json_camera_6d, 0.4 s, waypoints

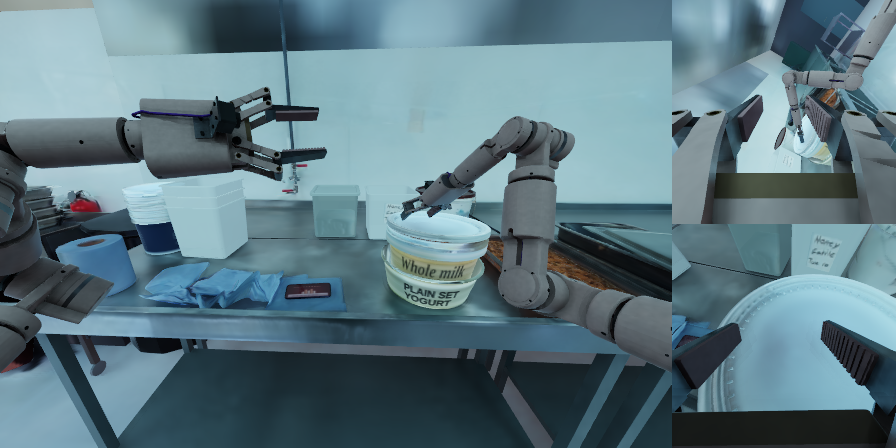R 238 -22 687, -21 40 89, 96 -10 27, 81. L -30 -123 311, 95 -14 27, 18 98 -12, 50. Base. Head 0 19. Camera 452, -1 -94 -33
{"right": {"position": [0.238, -0.022, 0.687], "rotation": [-0.194, -0.910, 0.367, 0.959, -0.097, 0.266], "gripper": 0.081}, "left": {"position": [-0.030, -0.123, 0.311], "rotation": [0.246, -0.161, -0.956, 0.181, 0.976, -0.118], "gripper": 0.050}, "base": [0.000, 0.000, 0.000], "head": [0.000, 0.330]}

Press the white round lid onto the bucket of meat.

{"right": {"position": [0.220, -0.021, 0.690], "rotation": [-0.212, -0.909, 0.359, 0.951, -0.106, 0.292], "gripper": 0.081}, "left": {"position": [-0.031, -0.123, 0.311], "rotation": [0.244, -0.161, -0.956, 0.181, 0.976, -0.118], "gripper": 0.050}, "base": [0.000, 0.000, -0.001], "head": [0.000, 0.330]}
